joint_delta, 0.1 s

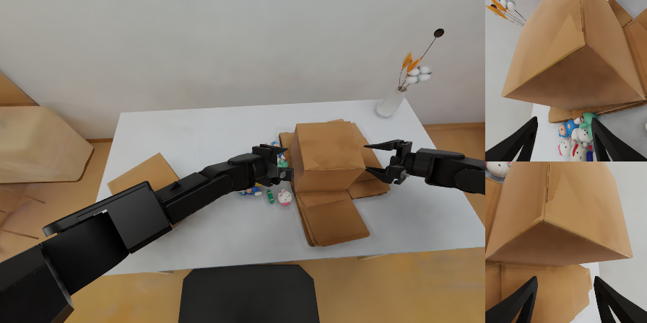R joints -46 60 96 -73 0 -5 -29, 532 -329 147, 51 67 -54, 70 4 71, 60. L joints 27 -14 -64 73 -22 -12 -1, 534 -94 131, 47 -79 -40, -70 -5 -71, 59. Torso joints 14. Base. Camera 220 24 672, 50 0 -87, 0 -100 0

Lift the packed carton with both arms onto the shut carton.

R500499500498500496518499 L503519496480500506500501
